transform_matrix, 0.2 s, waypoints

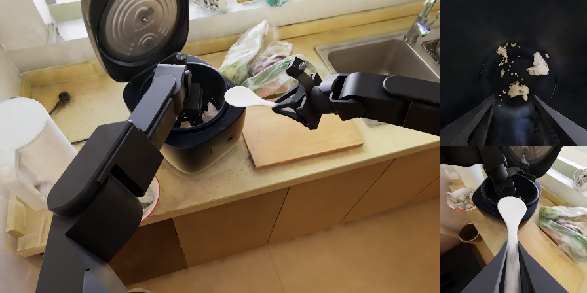R 521 -177 248, 55 58 -60, 77 -64 8, 16. L 666 19 140, 31 -10 -94, -34 -94 -1, 64. Camera 113 71 773, 54 -15 -83, -27 -96 0
right matrix: 0.337 0.767 0.546 0.521 0.506 -0.637 0.582 -0.177 0.794 0.080 -0.603 0.248; gripper: 0.016
left matrix: 0.887 -0.340 0.312 0.666 -0.325 -0.940 -0.101 0.019 0.328 -0.012 -0.945 0.140; gripper: 0.064

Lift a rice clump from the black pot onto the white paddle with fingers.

right matrix: 0.326 0.771 0.547 0.521 0.504 -0.632 0.589 -0.183 0.800 0.084 -0.594 0.241; gripper: 0.000
left matrix: 0.894 -0.338 0.295 0.662 -0.322 -0.941 -0.104 0.011 0.313 -0.002 -0.950 0.126
